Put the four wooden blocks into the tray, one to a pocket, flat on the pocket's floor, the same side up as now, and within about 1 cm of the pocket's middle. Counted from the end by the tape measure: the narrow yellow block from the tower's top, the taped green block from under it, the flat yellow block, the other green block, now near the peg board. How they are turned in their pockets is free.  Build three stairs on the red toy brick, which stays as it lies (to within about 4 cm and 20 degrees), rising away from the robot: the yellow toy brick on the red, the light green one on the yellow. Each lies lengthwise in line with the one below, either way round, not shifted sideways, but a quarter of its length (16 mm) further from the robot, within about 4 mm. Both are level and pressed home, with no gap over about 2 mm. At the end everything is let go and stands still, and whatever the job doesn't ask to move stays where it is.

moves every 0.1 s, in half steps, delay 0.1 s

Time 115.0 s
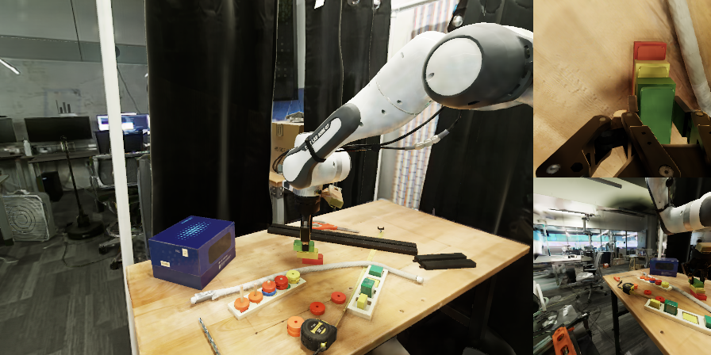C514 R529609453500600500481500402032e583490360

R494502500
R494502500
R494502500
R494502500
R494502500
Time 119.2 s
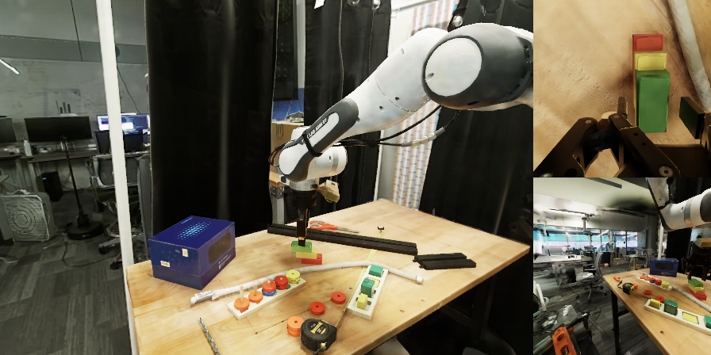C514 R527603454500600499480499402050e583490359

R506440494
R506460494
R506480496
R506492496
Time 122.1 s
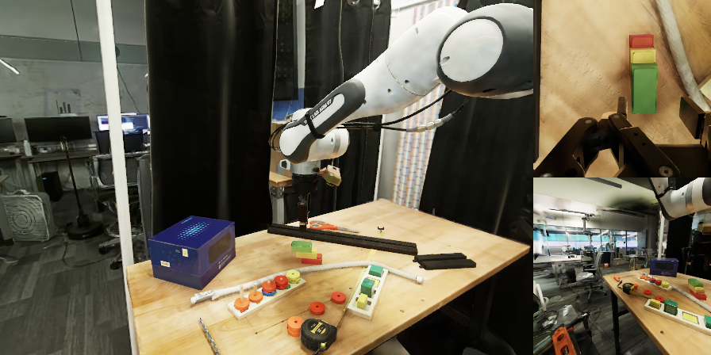C514 R528593454500600499480500402050e584486356

hold
hold
hold
hold
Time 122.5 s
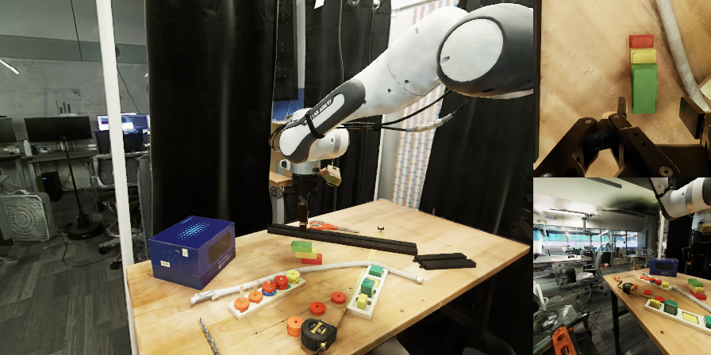C514 R528593454500600499480500402050e584486356

done
